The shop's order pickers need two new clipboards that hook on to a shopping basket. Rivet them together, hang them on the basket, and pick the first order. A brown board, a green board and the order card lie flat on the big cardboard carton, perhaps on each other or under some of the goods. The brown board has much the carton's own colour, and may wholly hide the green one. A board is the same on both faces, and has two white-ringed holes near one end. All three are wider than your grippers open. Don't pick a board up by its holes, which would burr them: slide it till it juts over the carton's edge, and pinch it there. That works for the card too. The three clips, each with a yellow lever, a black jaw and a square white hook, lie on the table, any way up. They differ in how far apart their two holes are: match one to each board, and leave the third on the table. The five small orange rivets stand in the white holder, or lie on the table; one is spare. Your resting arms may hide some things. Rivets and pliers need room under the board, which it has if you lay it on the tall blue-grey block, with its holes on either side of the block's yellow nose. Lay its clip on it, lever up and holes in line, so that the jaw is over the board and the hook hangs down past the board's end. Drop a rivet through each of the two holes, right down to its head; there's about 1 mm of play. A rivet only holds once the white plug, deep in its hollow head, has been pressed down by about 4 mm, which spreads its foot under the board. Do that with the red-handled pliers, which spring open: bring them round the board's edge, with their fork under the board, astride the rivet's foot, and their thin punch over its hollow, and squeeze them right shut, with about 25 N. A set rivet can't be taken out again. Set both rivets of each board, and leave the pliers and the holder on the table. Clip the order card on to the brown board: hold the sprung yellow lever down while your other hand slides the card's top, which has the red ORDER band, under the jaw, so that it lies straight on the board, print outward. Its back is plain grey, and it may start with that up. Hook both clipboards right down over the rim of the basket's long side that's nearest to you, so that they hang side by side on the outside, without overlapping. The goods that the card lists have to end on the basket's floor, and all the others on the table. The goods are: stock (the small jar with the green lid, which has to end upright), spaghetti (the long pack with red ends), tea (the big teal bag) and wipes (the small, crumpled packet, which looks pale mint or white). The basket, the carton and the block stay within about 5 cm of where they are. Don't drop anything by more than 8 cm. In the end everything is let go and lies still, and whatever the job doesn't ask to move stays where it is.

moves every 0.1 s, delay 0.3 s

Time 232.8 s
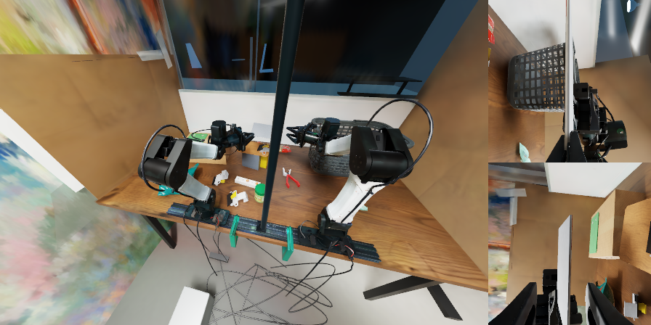C539 R556581416421504562511599507036 L515583408587502549509401489003

R498499495504496493500 L486500508514497509498
R498495494508494490500 L482500510520496512498
R497487494513492488500 L482499509523497514498
R496483496516491487500 L483498509525498515498
R496480497518491486500 L483499509526498516498
R496481498518491486500 L483499509526499516498
